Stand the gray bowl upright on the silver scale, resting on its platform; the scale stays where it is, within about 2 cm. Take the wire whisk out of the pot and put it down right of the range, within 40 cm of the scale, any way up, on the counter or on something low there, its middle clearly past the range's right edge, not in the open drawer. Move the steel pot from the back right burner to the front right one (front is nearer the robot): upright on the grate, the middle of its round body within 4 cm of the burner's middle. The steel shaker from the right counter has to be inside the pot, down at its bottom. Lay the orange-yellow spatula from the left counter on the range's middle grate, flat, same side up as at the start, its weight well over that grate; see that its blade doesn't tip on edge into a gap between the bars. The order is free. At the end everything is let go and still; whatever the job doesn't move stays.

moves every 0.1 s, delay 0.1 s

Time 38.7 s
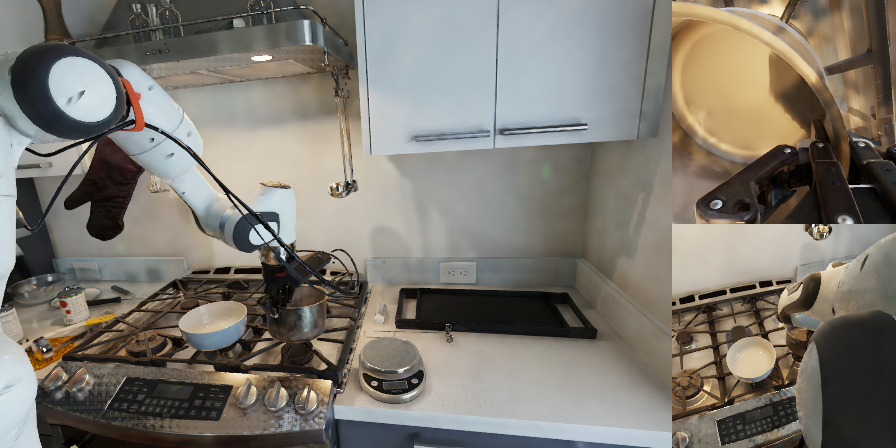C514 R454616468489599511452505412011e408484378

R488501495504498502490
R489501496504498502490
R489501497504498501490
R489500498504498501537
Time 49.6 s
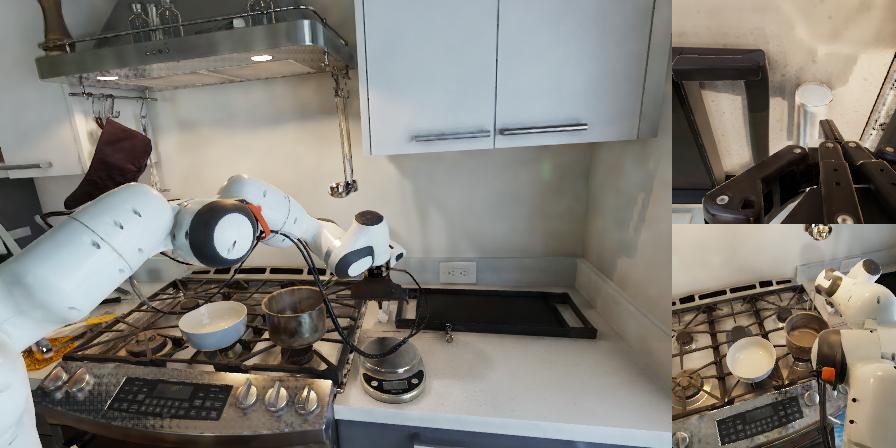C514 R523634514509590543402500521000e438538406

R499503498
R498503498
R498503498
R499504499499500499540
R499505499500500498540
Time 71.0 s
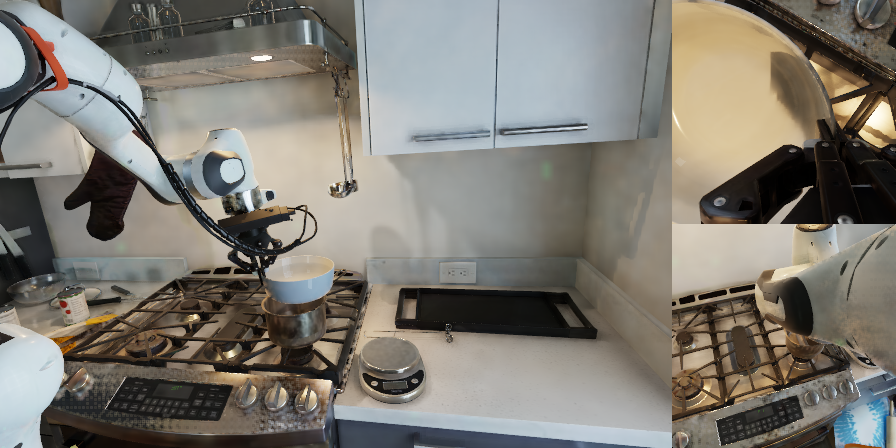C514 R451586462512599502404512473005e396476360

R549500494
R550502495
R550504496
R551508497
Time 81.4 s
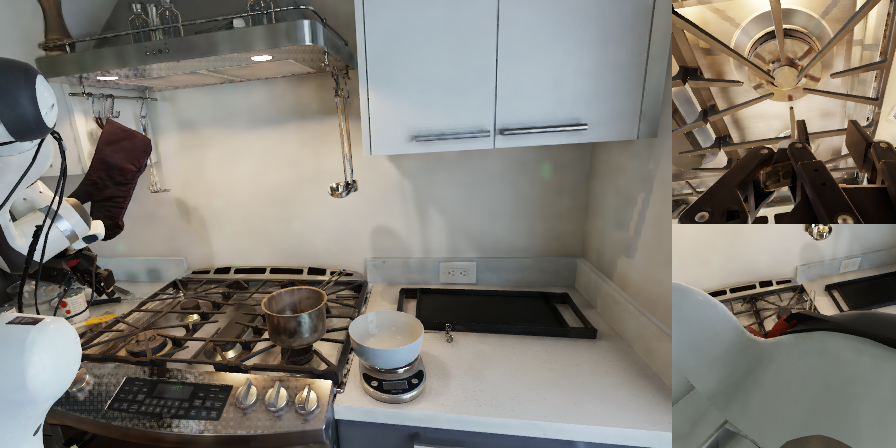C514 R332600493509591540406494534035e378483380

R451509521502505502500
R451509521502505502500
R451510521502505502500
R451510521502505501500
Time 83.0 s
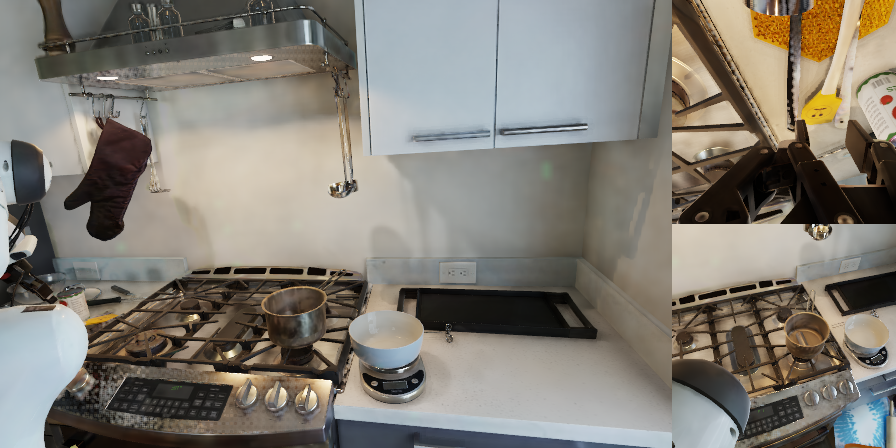C514 R282606507511587548412486546035e354506399

R479507511
R482507510
R485507508
R487506507500502500500
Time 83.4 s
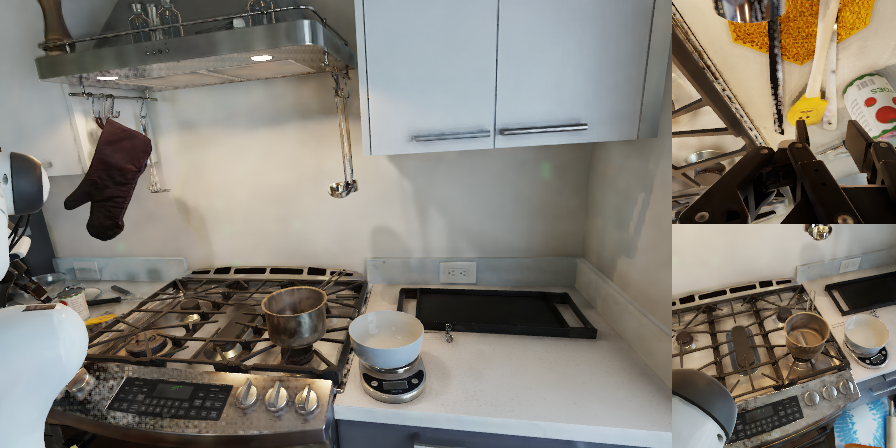C514 R276607509511587548413485547035e351510401

R488506507
R487506506500502501500
R489506505
R492506504
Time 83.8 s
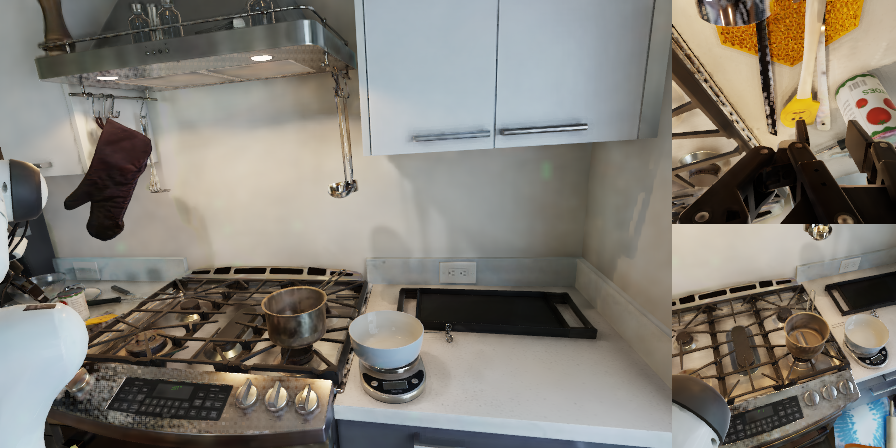C514 R273607510512586549413485547035e349513402

R495506503
R497505503
R498505502
R498505502
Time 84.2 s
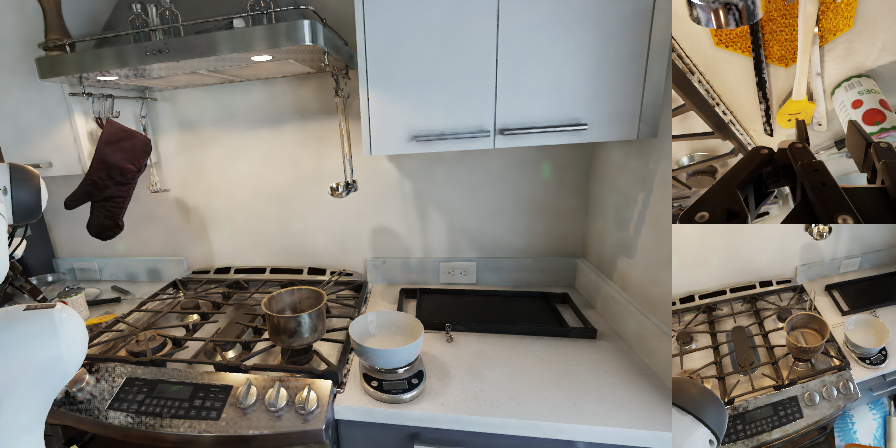C514 R272608511511586549414484548035e348514402

R498505501
R498504500
R498502499
hold
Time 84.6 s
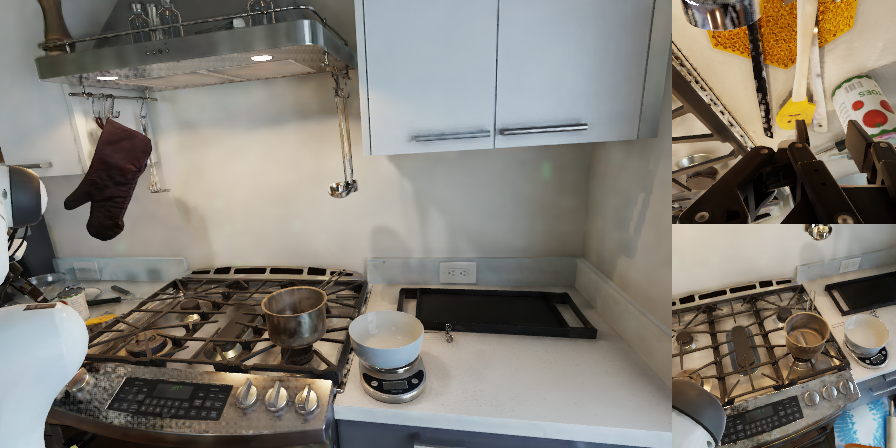C514 R272609511512586549414484548035e348516402

hold
hold
hold
hold
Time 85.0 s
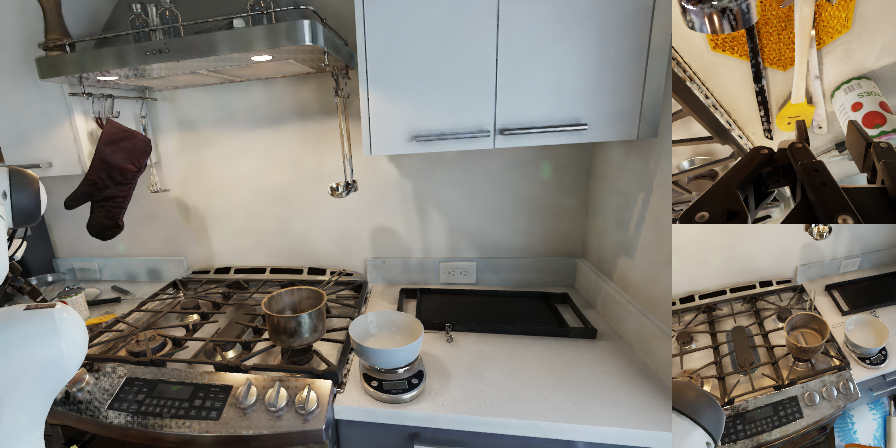C514 R271609511512587549414484549035e348516403

hold
R505507504499499505500
R508513509497497511500
R513521514496495519500
R517527517495493523500
R519530517494492526500
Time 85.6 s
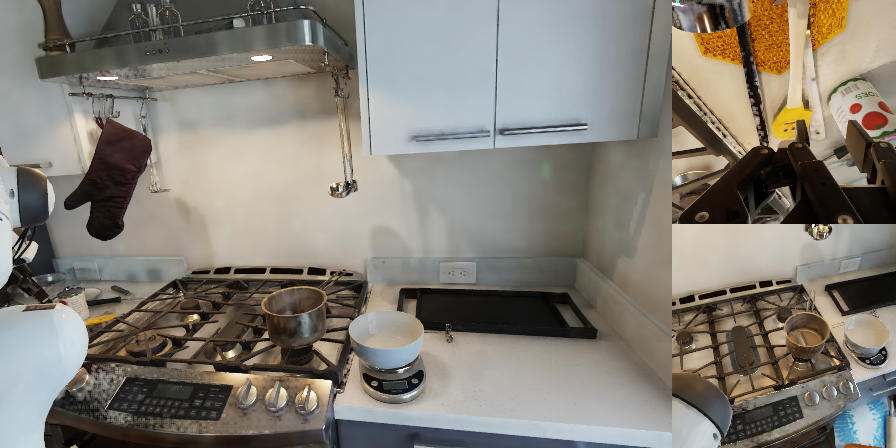C514 R273612515502588547416476549035e351516405

R517530514493491527500
R513528512493491528500
R510526511494491528500
R505525512495492528500
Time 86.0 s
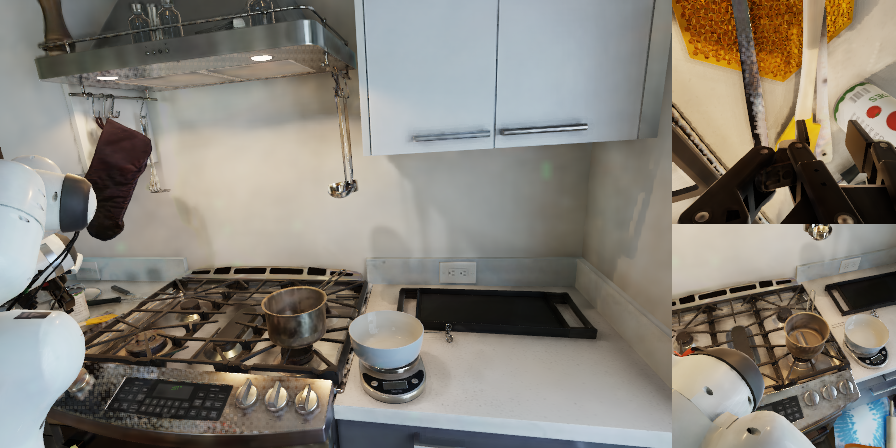C514 R281622522477589540421459547035e364521413

R501526514496493527500
R492526515497494522500
R484525517499496518500
R477519518501497513500
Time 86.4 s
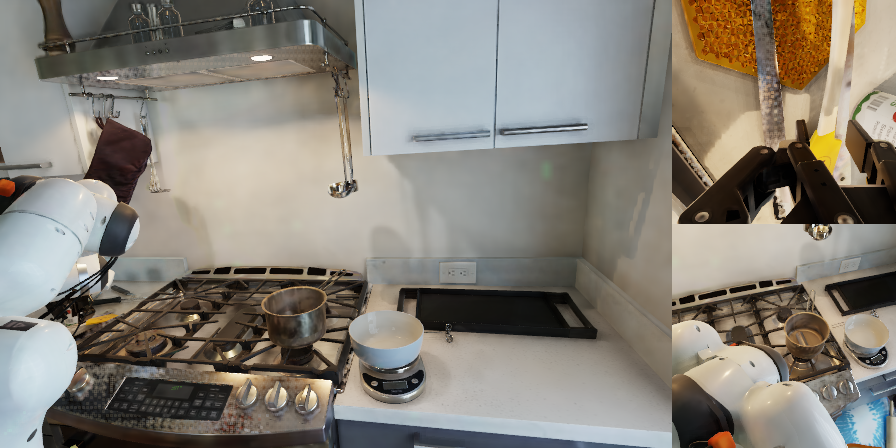C514 R285633525457585531429447546035e376532421

R474514517502498509500
R475509516503499506500
R479506515503500504500
R483503513503500503500
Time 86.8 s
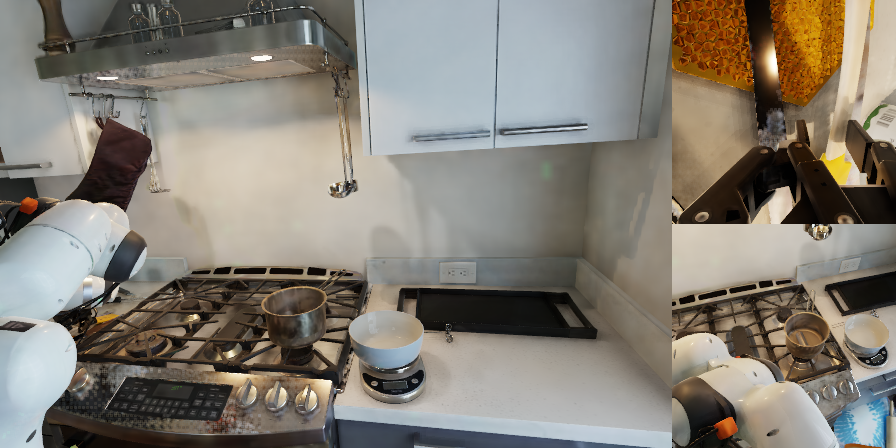C514 R280640527451582530432442545035e376543424

R488504511502500503500
R493501509
R496497509
R497493508
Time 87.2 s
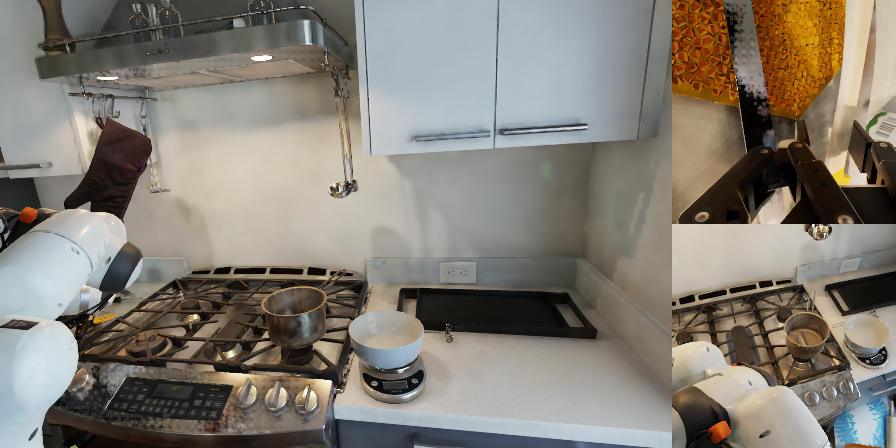C514 R277643529449581531433441545035e373548424

R497494505
R497494504501499501465
R497494504501499501465
R497494503501499501468
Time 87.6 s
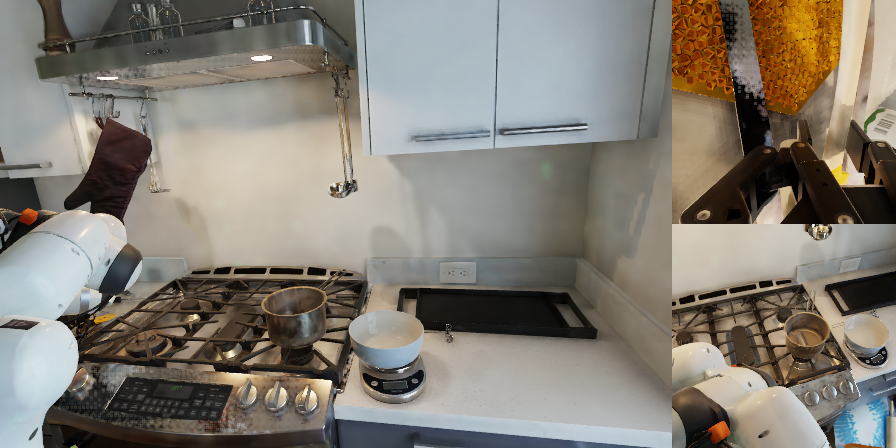C514 R277643530449580531433440544027e373549424

R498496502501500501478
R499499500500500500484
R499499500500500500484
R501490500500500500484
R503481500
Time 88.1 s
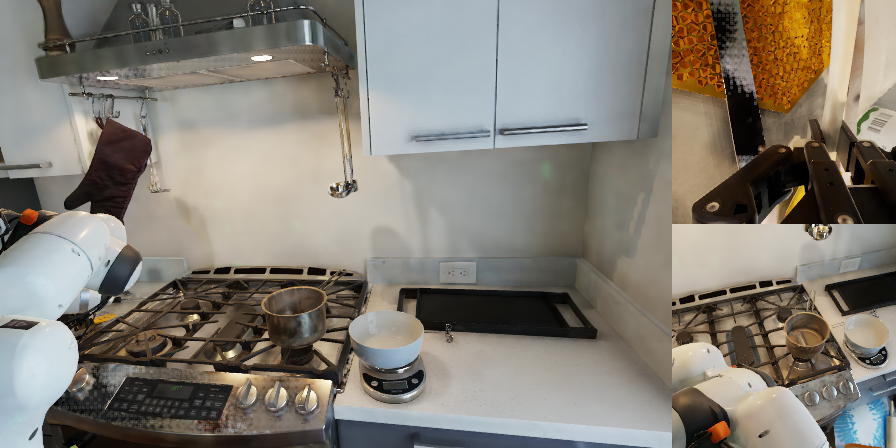C514 R276642530449580532433440544016e373549424

R507467499
R513455498
R518448496
R521447492
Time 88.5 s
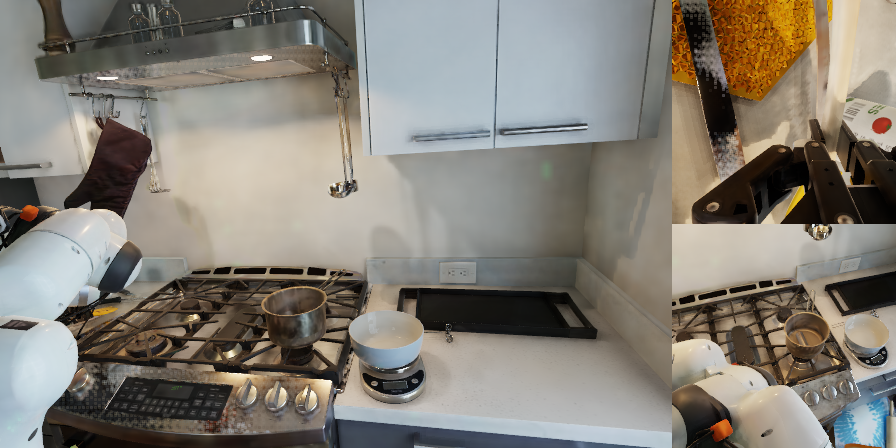C514 R276634533447578533435438543016e374546424

R520460489498499497490
R517474486498499497490
R513488485498499497490
R510497485
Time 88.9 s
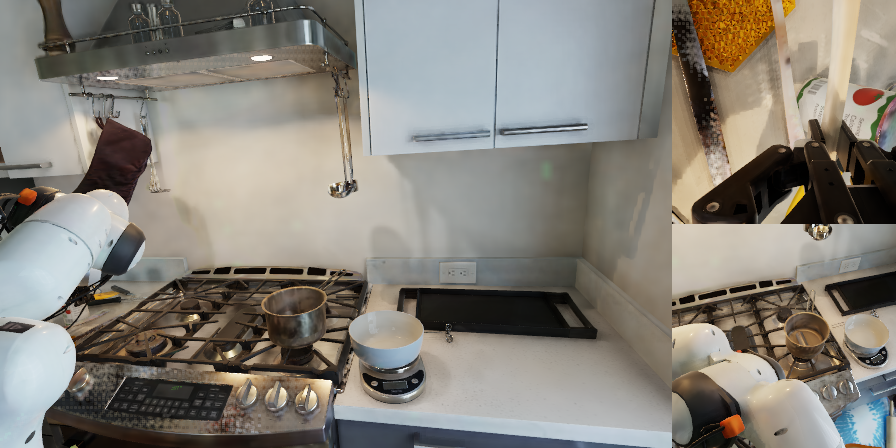C514 R279622534447578533435438543016e377538423

R509500487
R508499489
R509497491
R509496491
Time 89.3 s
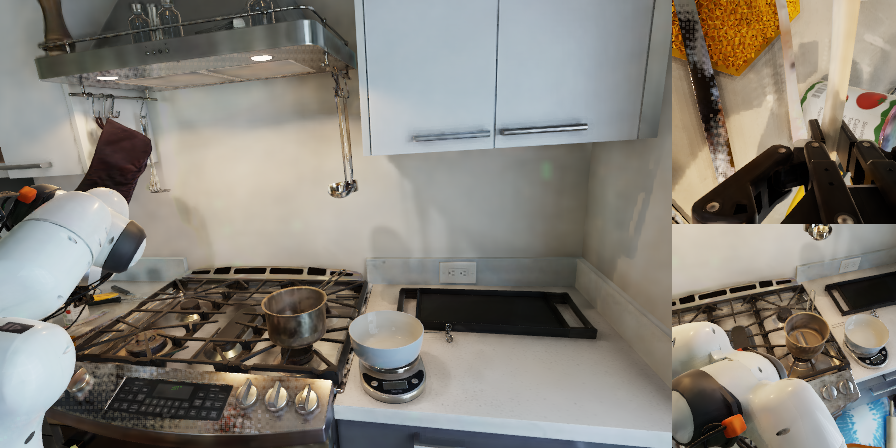C514 R279623533447579532434438544016e378537423

R508497491
R505499492
R502501493
R500502496
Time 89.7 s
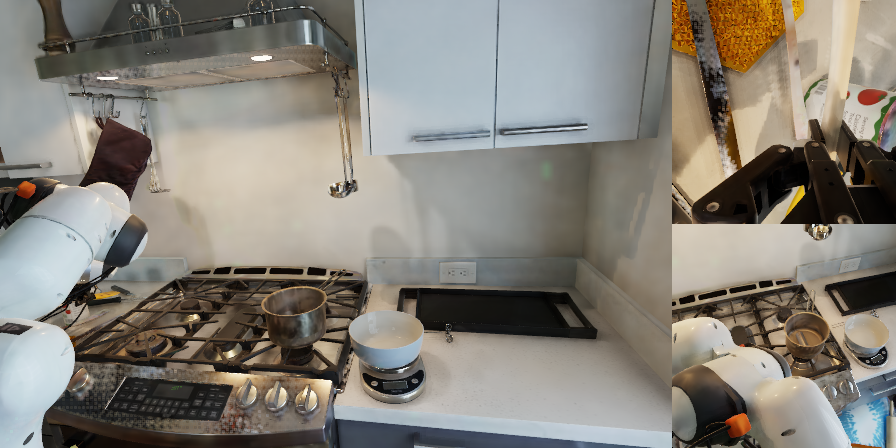C514 R281621531448580532433439543016e380534422

R499502499
R500502501
R500501503
R500500503
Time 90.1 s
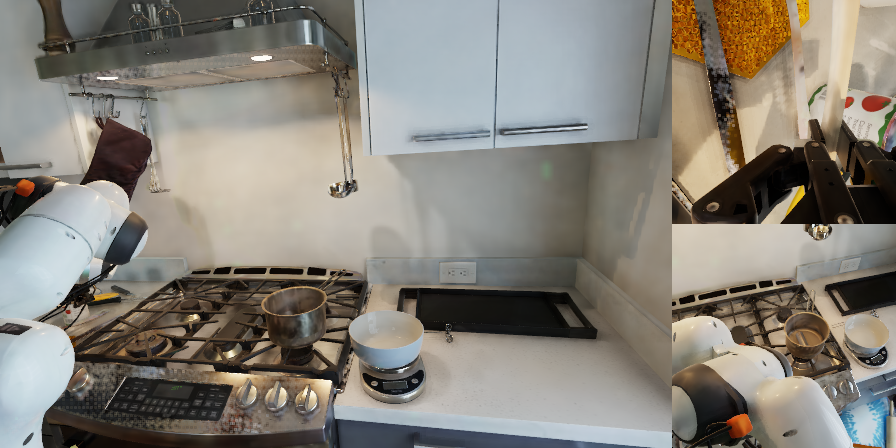C514 R281622530449580531433440543016e380533422

R499499503
R498499503
R498499503
R498499503
R498499502
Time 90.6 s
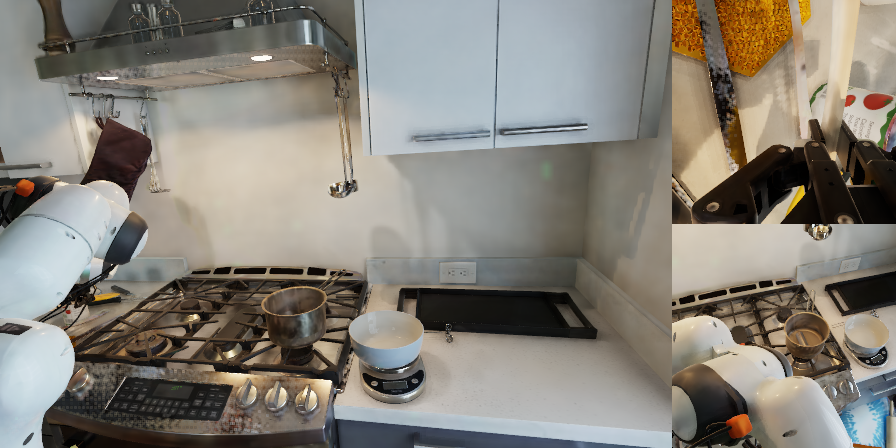C514 R282622530449580531433440544016e380533422

R498500502
R499500502
R499500502
R515498503501501500490
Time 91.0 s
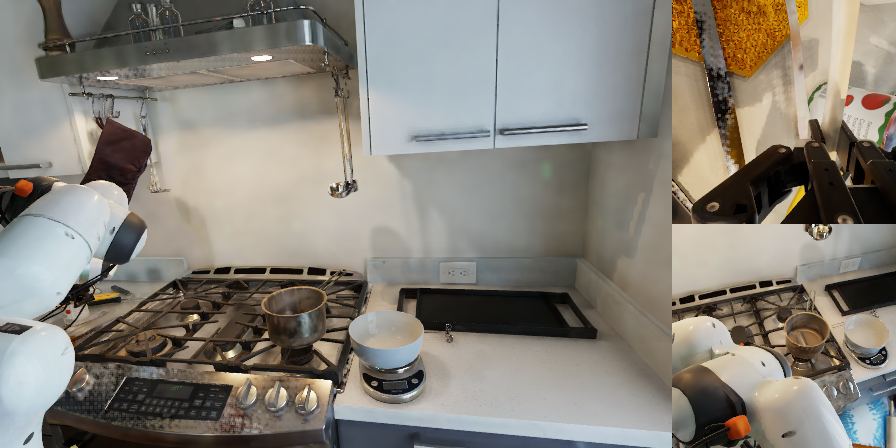C514 R281622530449580531433440544016e380533422

R530497503
R535497502501502500490
R543497499
R546497495501501500490
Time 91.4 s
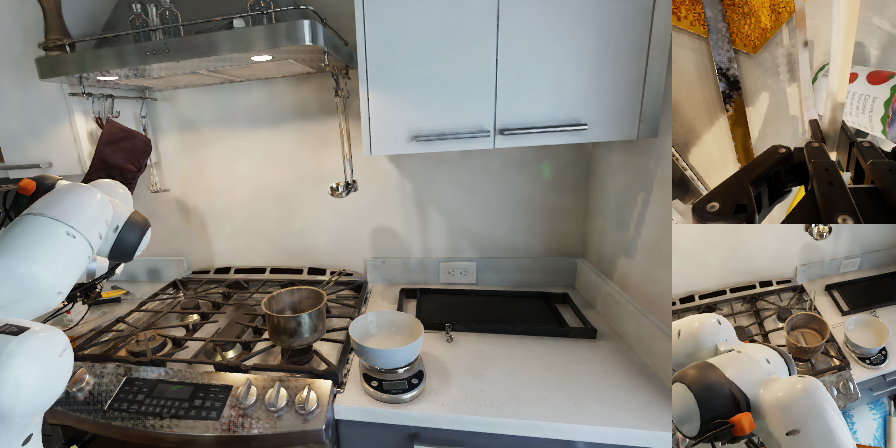C514 R288621534450579534435439545016e383532422

R546496492
R547495490501499500490
R547494489501499500490
R544493489
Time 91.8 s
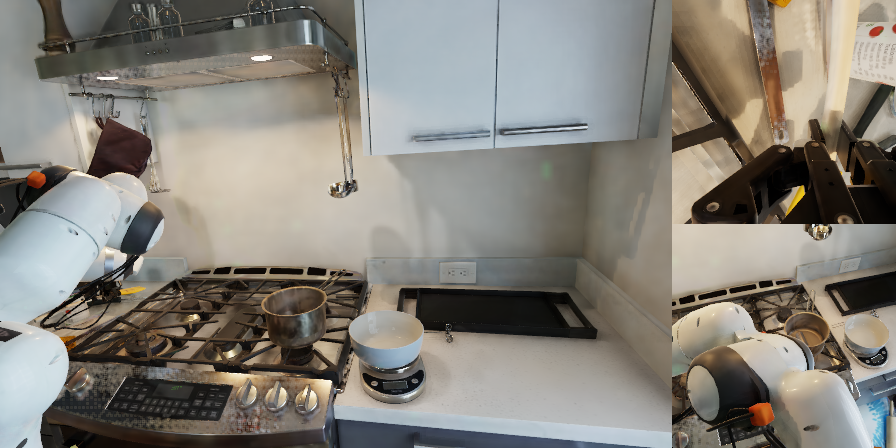C514 R303621536452579537437439548016e390528421

R543493488501498500490
R542493489
R540493489501498500490
R540492489
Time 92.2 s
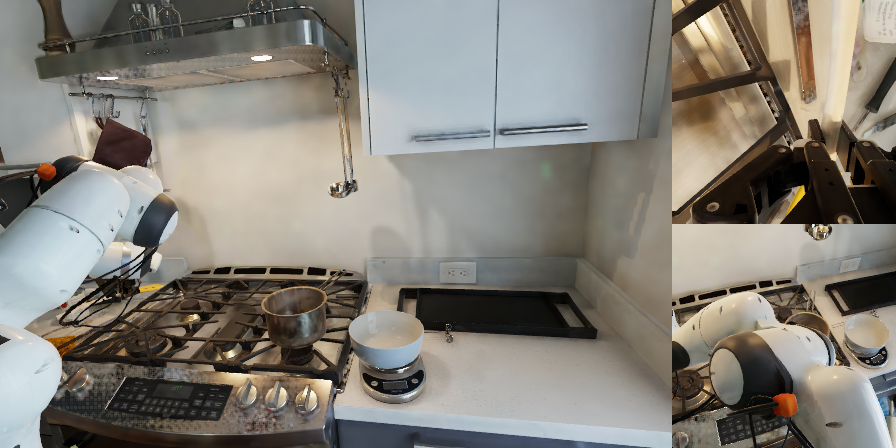C514 R318620537454580539438439549016e399525419

R540492490502498501490
R539492490
R540493491502498501490
R540493492
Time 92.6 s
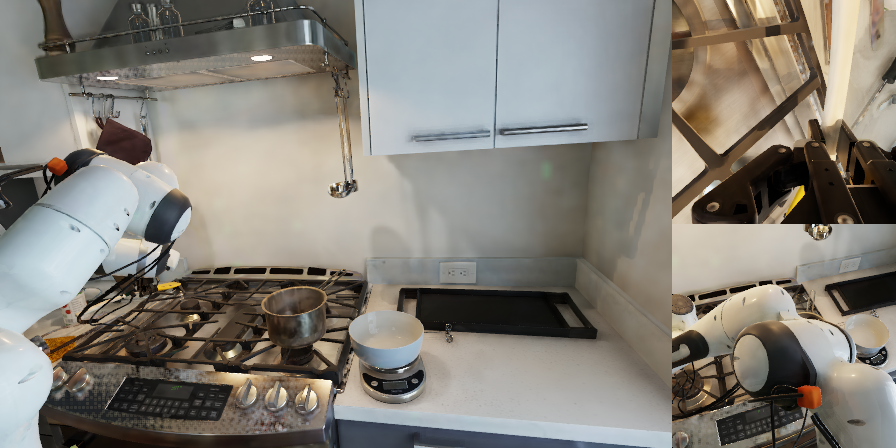C514 R333620537455579541439439551016e406523416

R539492492502498500490
R538492493502498500490
R538492493502497500490
R537491493502497501490
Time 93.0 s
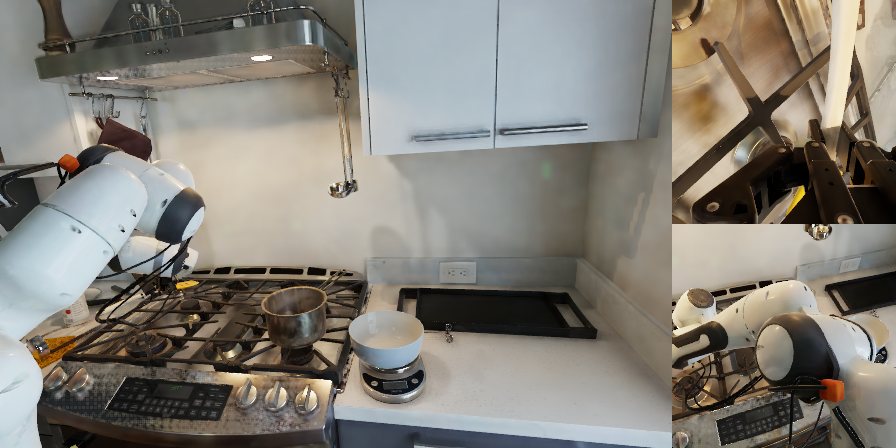C514 R348620538457579543440439552016e414522414

R538492494502497501490
R539493494502497501490
R537494494502497501490
R536495495501497501490
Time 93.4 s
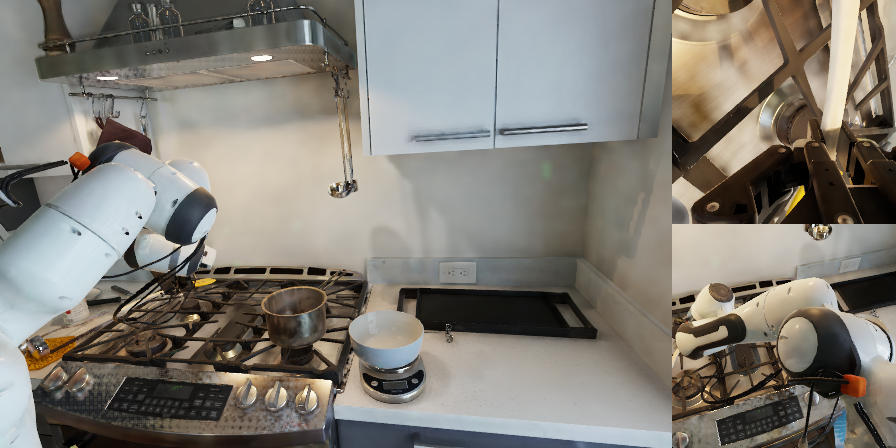C514 R363619539458579545441439552016e420521410

R536495496501496501490
R535495497501496502490
R535496498501496502490
R536497500502496502490
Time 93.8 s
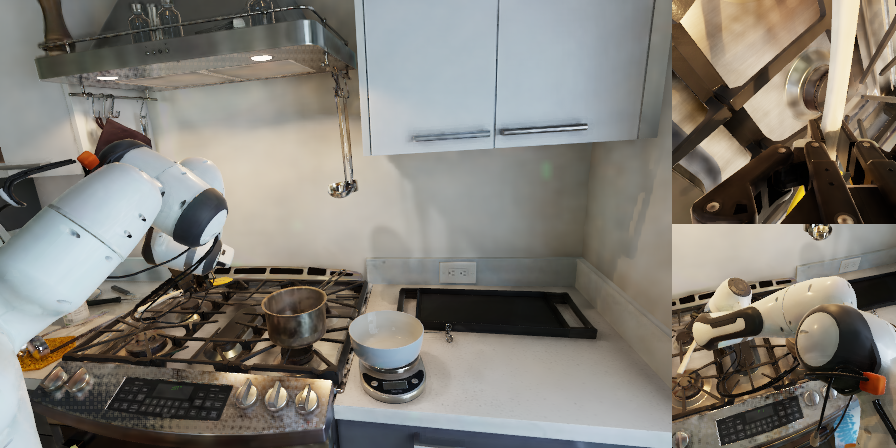C514 R377620538460579546441440554016e426521407

R535498501502496502490
R535498503502496503490
R536498505502496503490
R536497507503496503490
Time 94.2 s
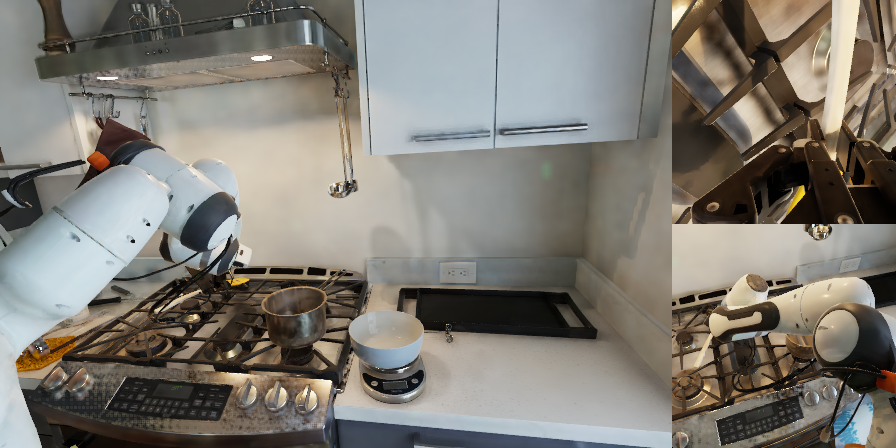C514 R391621538461580546441440554016e432522404

R536501508503496503490
R534504508503496503490
R529506508503496504490
R517503508503496504490
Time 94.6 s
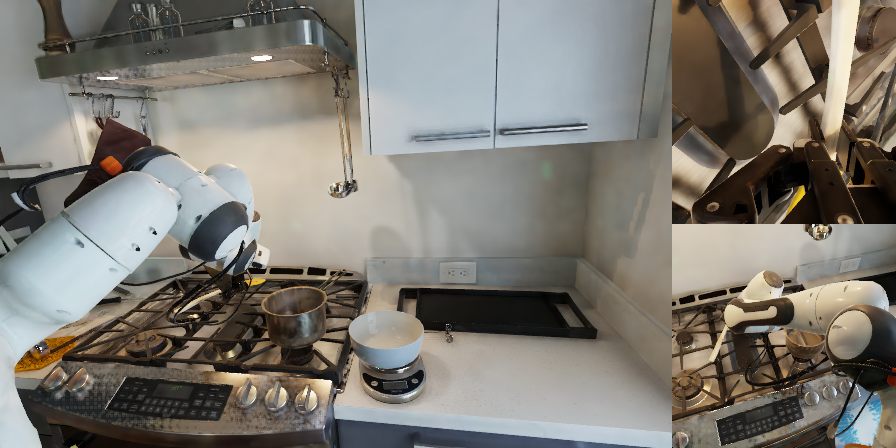C514 R405623538462580547441440555016e436525402

R509506507503496504490
R502508507503496503490
R500509506503495503490
R499506506503496503490
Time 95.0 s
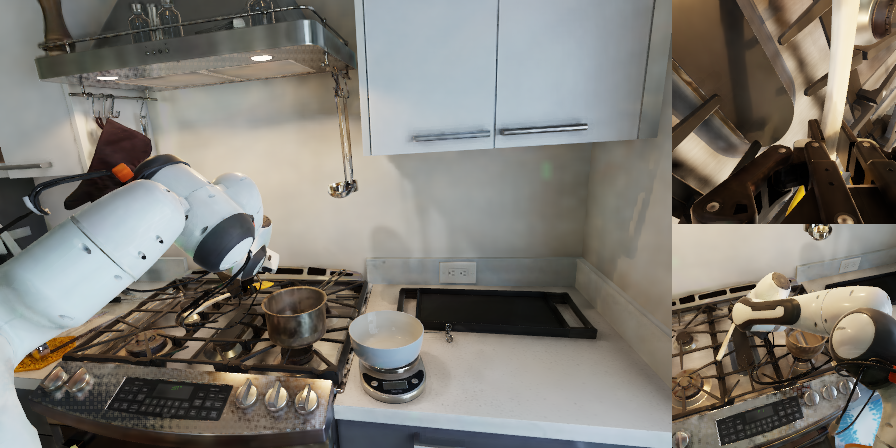C514 R410627539462579547442440555016e439529402

R500505506503496502490
R499504506503496502490
R499505505503496501490
R499504505503496501490
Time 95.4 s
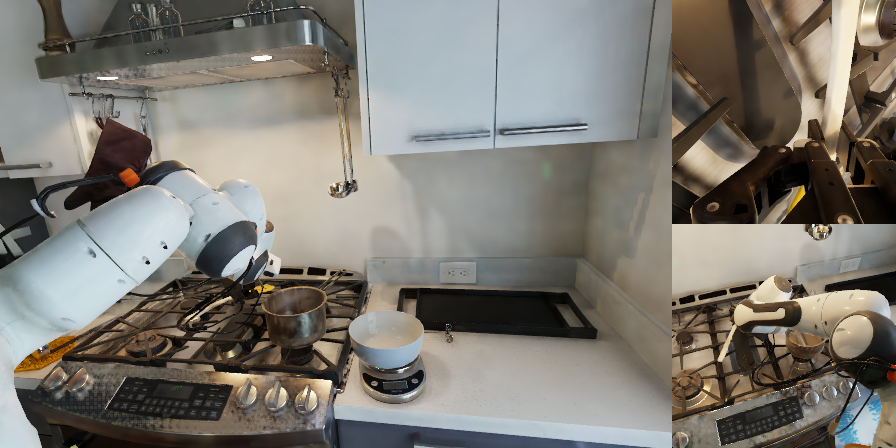C514 R410630539460579547443439555016e439532403

R499505505503496501490
R499505506503497501490
R499504506503497501490
R499503506503497501490
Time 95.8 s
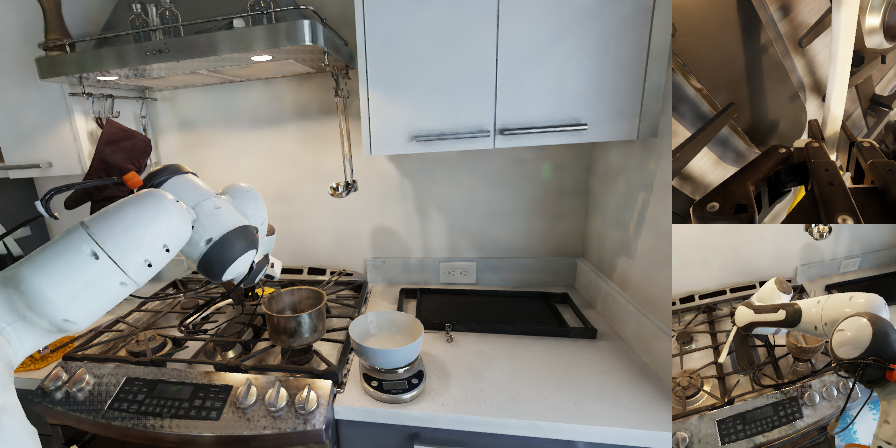C514 R410632539460579547443439554016e440533403

R499501507503497500514
R499500507503497500514
R499499507503497500514
R499499506503497500506
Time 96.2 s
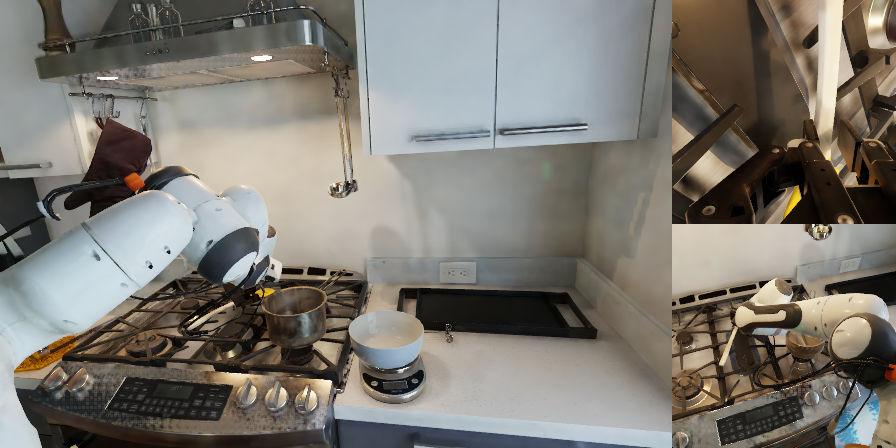C514 R410633539460579547443438554027e440534403

R499499506503497500500
R499499506503497500500
R498499505502497500500
R498499504
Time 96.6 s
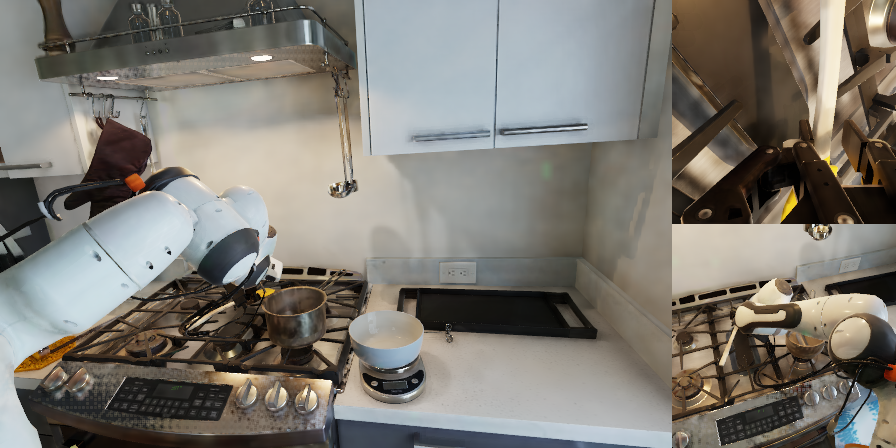C514 R410633540460578547442438553029e440535403

R497498503
R498498501
R498498499
R499499498
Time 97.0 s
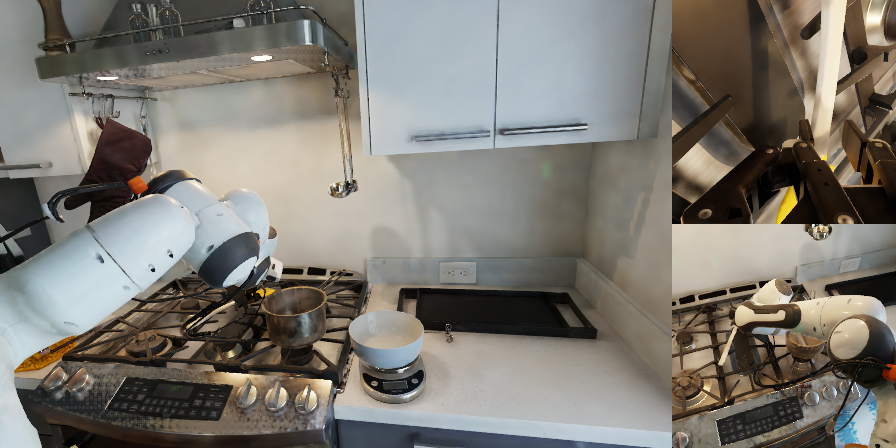C514 R410633541459578548441437551029e440536404

R500499498
R501499498
R501499498
R501500498
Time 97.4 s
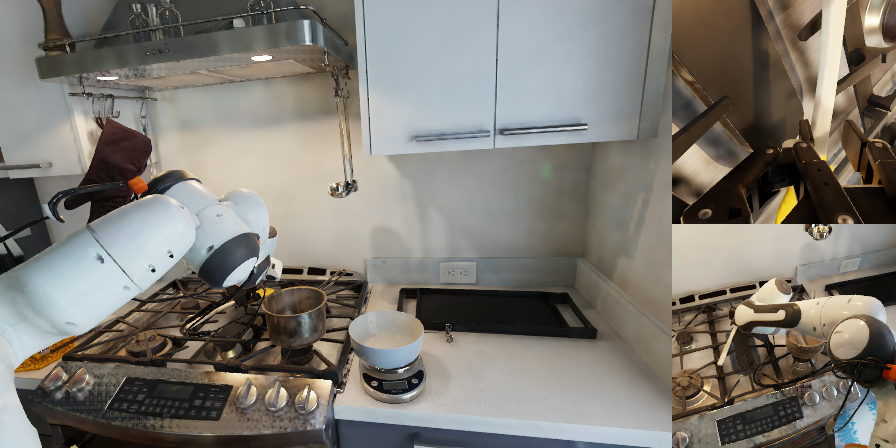C514 R409633541458578547441437551029e440536404

hold
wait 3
R504492493
R508483488
R511470480499500495500
